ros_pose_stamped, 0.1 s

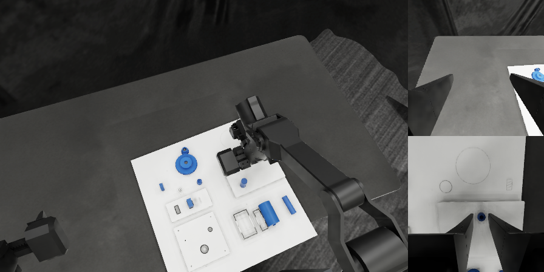R 397 -240 46, 21 1 -98, 2 -100 0, 22. L 353 248 281, 75 -1 -66, -2 -100 0, 86. Camera 169 -34 789, 40 -14 -90, -36 -93 -1
right_pose: {position: {x: 0.3965, y: -0.2400, z: 0.0464}, orientation: {x: -0.994, y: -0.010, z: -0.107, w: 0.002}}
right_gripper: {position: 0.0223}
left_pose: {position: {x: 0.3526, y: 0.2479, z: 0.2808}, orientation: {x: 0.911, y: -0.009, z: 0.413, w: 0.003}}
left_gripper: {position: 0.0860}

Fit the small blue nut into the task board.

right_pose: {position: {x: 0.3972, y: -0.2393, z: 0.0379}, orientation: {x: -0.994, y: -0.014, z: -0.104, w: 0.002}}
right_gripper: {position: 0.0237}
left_pose: {position: {x: 0.3526, y: 0.2479, z: 0.2809}, orientation: {x: 0.911, y: -0.009, z: 0.413, w: 0.003}}
